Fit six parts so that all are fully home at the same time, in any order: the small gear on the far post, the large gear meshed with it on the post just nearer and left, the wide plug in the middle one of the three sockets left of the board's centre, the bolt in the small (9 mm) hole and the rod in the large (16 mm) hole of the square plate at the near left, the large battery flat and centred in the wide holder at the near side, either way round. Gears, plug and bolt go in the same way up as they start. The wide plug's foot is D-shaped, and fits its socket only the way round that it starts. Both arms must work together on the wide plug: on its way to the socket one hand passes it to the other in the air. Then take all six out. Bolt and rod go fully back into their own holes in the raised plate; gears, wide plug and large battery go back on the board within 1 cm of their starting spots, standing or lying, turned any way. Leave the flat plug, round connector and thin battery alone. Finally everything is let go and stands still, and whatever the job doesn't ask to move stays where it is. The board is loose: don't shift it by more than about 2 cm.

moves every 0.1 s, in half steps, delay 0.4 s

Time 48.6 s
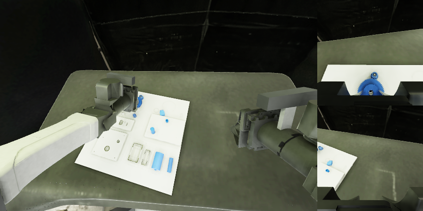C559 R553596287490562578599499513048 L466625331523556580596500472029

L504506499
L504508499
L504508499
L504506499
L504506499496500501490
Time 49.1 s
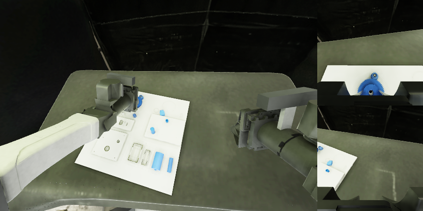C559 R553596287490562578599499513048 L467625332524555580596500472029

L504506501
L504504501492502502490
L504502501489502504490
L504498501487502505490
L504494501485500505490
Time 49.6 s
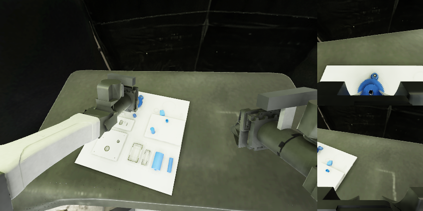C559 R553596287490562578599499513048 L467626332524555580596500472029

L504492499489502504490
L504492499492502502490
L504492499494502501490
L504490499
L504490499
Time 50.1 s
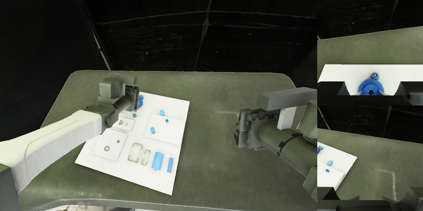C559 R553596287490562578599499513048 L467628333523559578596500472029

L504490499
L504494497
L502496498
hold
hold
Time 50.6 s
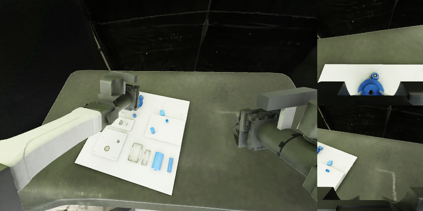C559 R553596287490562578599499513048 L467627333522561576596500472029

L502496500
hold
L502496502
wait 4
L500502500500496500490
L500506500500494500490
L498510500500490500490
L496512501500488500490
L498516502500484500490
L498520502500482500490
L498518502500486500490
L498518502500488500490
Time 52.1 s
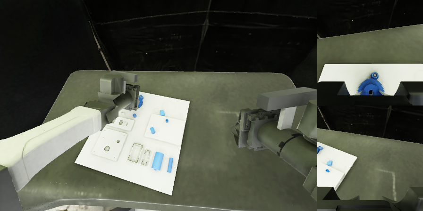C559 R553596287490562578599499513048 L467627333522562575596500472029

L498514502500490500490
L498514502500492502490
L498514502500492502490
L498514502500492502490
L498512502500494502490
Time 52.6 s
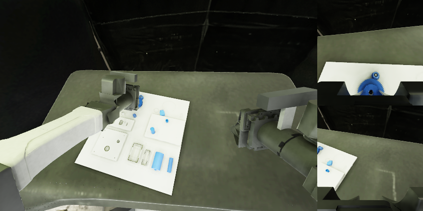C559 R553596287490562578599499513048 L467627333519562576597499476029

L498508502
hold
hold
hold
hold
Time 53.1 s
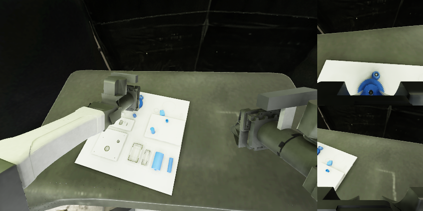C559 R553596287490562578599499513048 L467629333517563576598500478029

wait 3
L500500500502500500517
L500500500502500500517
L500500500502500500516
L499502496
L499506494
L498508492
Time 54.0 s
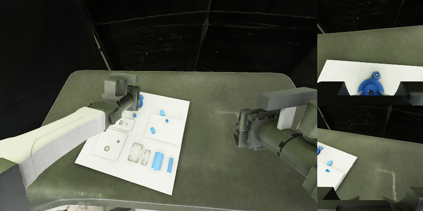C559 R553596287490562578599499513048 L466629333516562577598500479029

L498506492
L499470494
L499436496
L499424496
L500410500
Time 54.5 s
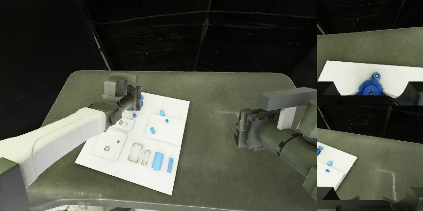C559 R553596287490562578599499513048 L467629333516561577598500480046

L529406492496494499500
L556412482489488498500
L554428477489488498500
L564456462479482498500
L555484452467474499500
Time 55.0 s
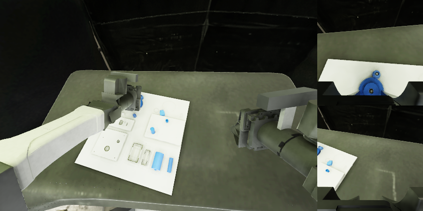C559 R553596287490562578599499513048 L466627332515564575598501480046

L556496454459466500500
L563514450455464501500
L557538439450464504484
L541546432450466506484
L526542436456468507495
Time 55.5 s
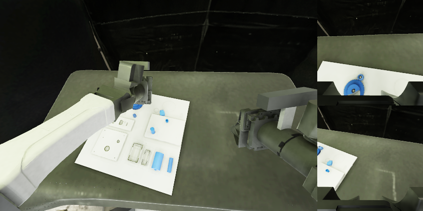C559 R553596287490562578599499513048 L480616331511567573599497488046

L503526446467476507505
L495522458475482505500
L496520468481486506500
L501520477484490503500
L506520478488492502500
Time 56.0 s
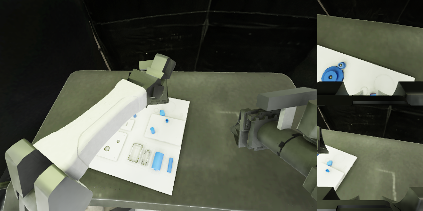C559 R553596287490562578599499513048 L494619327502580560600495504031

L508516478488494502500
L509512482490494502500
L509514484490494502500
L509514484490496502500
L505508485493496504500
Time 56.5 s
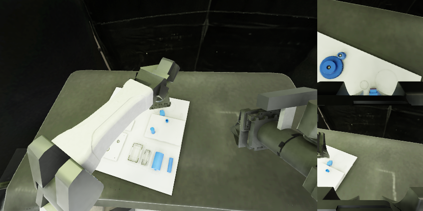C559 R553596287490562578599499513048 L495625323496585552599497513030

L503500487495498503500
L502494489
L502492491
L500492492
L500494490
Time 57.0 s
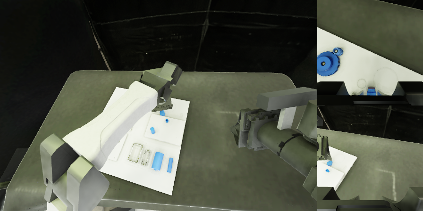C559 R553596287490562578599499513048 L496628322494587549599498515030

L500498490
L500500490
L499500494
hold
hold
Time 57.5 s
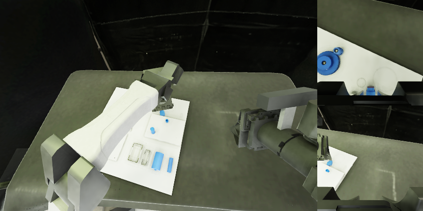C559 R553596287490562578599499513048 L497627321494587549599498515030

hold
hold
hold
hold
hold
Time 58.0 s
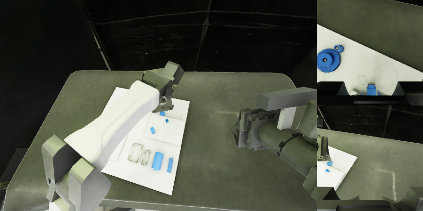C559 R553596287490562578599499513048 L497628320493588548599500515030

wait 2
L501506504
L503512504
L503518504
L503524504500498498500
L503530504
L503536504
L503532504
L503528504
L503522504
L503518504
L503518504
L502514502
L502508502
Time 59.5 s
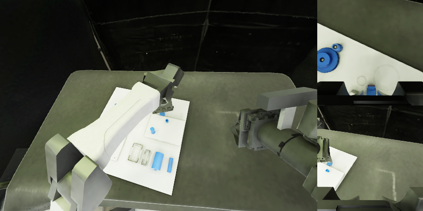C559 R553596287490562578599499513048 L497630320492588547599500516030

L502504502
hold
hold
hold
hold
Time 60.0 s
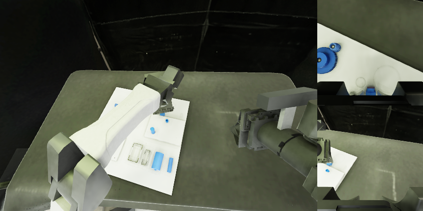C559 R553596287490562578599499513048 L497632320493588548599499516030

L500502498500500500469
L500502498500500500469
L500502498500500500482
L500502498500500500483
L500500498500500500483
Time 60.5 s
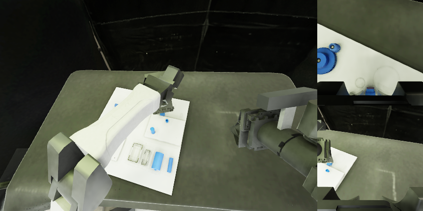C559 R553596287490562578599499513048 L497632321493588548599499516024

L500474498
L500448498
L500438498
L500430498
L478430492498506500490
L456436485495510503490
L445450481493526506490
L437452482497538505490
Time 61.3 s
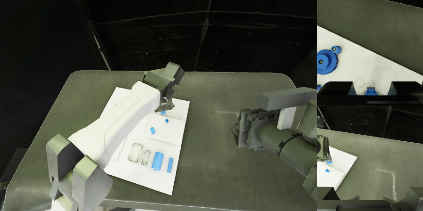C559 R553596287490562578599499513048 L498628322494587549599498517017

L439448490502546502490
L457440509511550494490
L476440521518554490490
L484444522518558488490
L486452519518558490490
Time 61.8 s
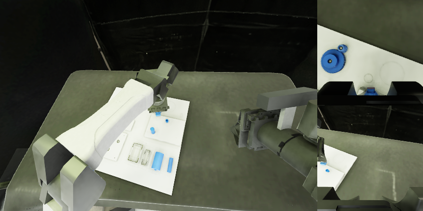C559 R553596287490562578599499513048 L492628318494590544600502509017

L481458518517558492490
L477470517515558495490
L475478515512556498490
L476480513510542498490
L477488509508532500490
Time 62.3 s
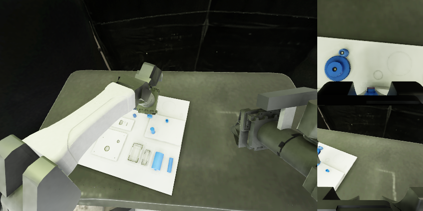C559 R553596287490562578599499513048 L484629317510590542598499478017

L479496506509522502490
L487490509508518500490
L497480515512516498490
L497486513510516498490
L495492513510514498490
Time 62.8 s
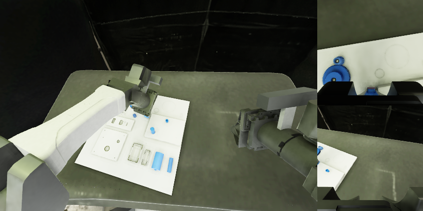C559 R553596287490562578599499513048 L481631317522589539589498455017

L494496511508514498490
L494496511506510499490
L494496511506508499490
L494496509506506499490
L492496510504504499490
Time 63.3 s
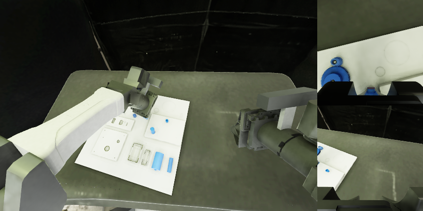C559 R553596287490562578599499513048 L480632317525589539586499448017

L492498510
L492496510
L492496510
L494496509
L495496505
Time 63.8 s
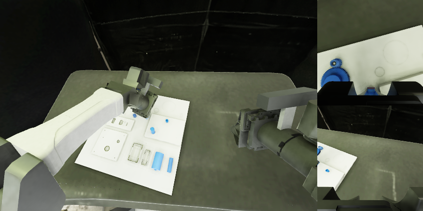C559 R553596287490562578599499513048 L480632317526588539585499447017

L496498503
hold
hold
hold
hold
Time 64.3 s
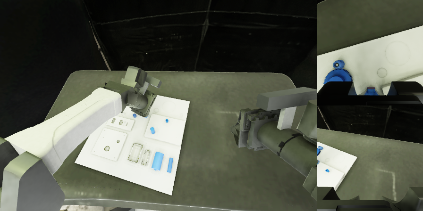C559 R553596287490562578599499513048 L479632319527587540584499446017

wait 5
L502498498500500500514
L502498498500500500513
L502498498500500500512
hold
hold
hold
hold
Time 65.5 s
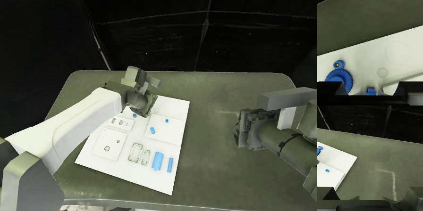C559 R553596287490562578599499513048 L479632319527587540584500445031

L498490498511500494500
L498484498522500487500
L498476498534500479500
L498468502539500474500
L500468508543500471500
L501468514547500470500
L501470516549500470500
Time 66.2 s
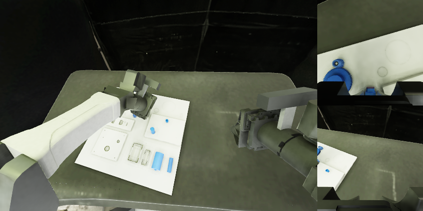C559 R553596287490562578599499513048 L479633318529585544584500445029

L501472514548498468500
L501476514548498468500
L500480512548498468500
L500486512540498475500
L498490511531498481500
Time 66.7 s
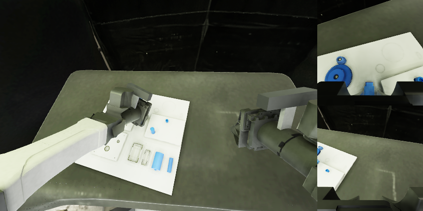C559 R553596287490562578599499513048 L478633316541566562583500444029

L500492512520498488500
L500492512513500491500
L500492510507500493500
L497494507505500495500
L497496505
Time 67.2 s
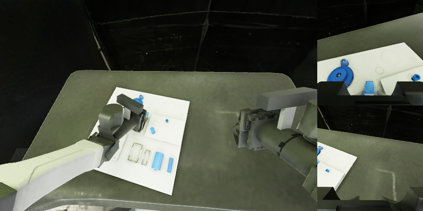C559 R553596287490562578599499513048 L478632315549544575583501445029

L495498505
L496502503
hold
hold
hold
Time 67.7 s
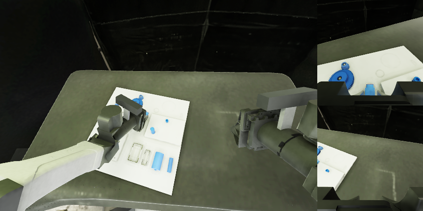C559 R553596287490562578599499513048 L478631317550540577583502445029

hold
hold
L500500498498500500471
L500500498498500500471
L500500498498500500482
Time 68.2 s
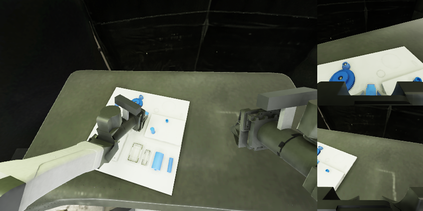C559 R553596287490562578599499513048 L478631317550539577583501445029

L500500500498498500483
L500500498498498500483
hold
L500478498
L498456500
L498448498
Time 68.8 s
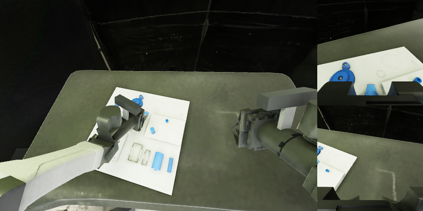C559 R553596287490562578599499513048 L478631317551539577583500445017

L500440502
L492428502502504508490
L483422497501508514490
L474426491497516525490
L471438486495522534490
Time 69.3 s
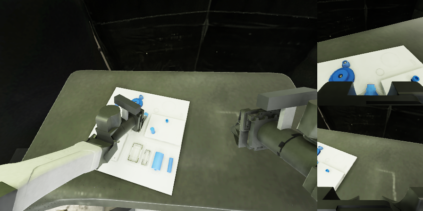C559 R553596287490562578599499513048 L478631316550542576584499445017

L472458481490526539490
L472476471486528544490
L475484466483530544490
L474482464483532544490
L474476471485532544490
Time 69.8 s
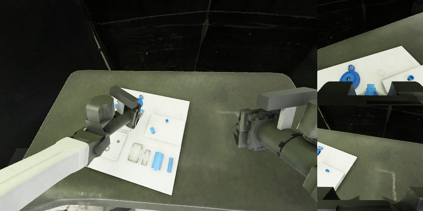C559 R553596287490562578599499513048 L475622315550547573581504442017

L474476471486532544490
L474484471485530546490
L471492469483530548490
L469498470481528549490
L469506470480528551490
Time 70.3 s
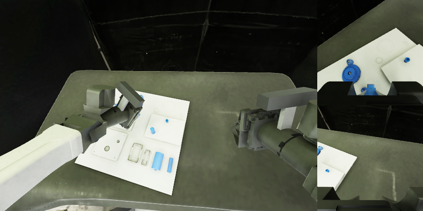C559 R553596287490562578599499513048 L470621311546567558567517427017

L473510467478530551490
L473508467480530551490
L471504469480530551490
L469500470482530551490
L470498473482530551490
